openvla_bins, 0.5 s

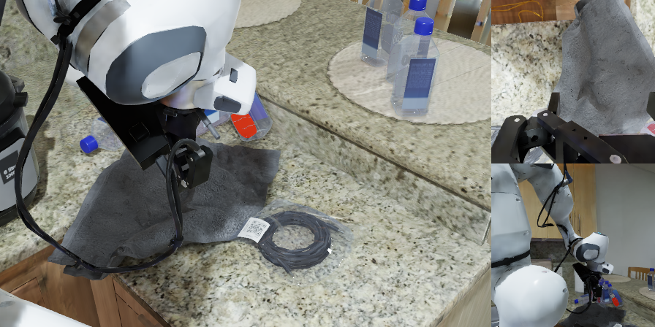R -117 3 820, -23 60 77, -61 -70 36, 85. Camera 701, 0 -80 -60

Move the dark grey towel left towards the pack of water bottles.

128 128 128 128 128 128 255
